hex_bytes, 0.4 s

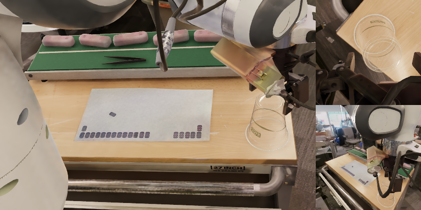R 132 595 544, 0 100 0, -59 0 81, 86. Camera 697, -12 72 68, 99 16 0

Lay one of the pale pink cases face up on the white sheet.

6C09636A180A80A9CF0EA
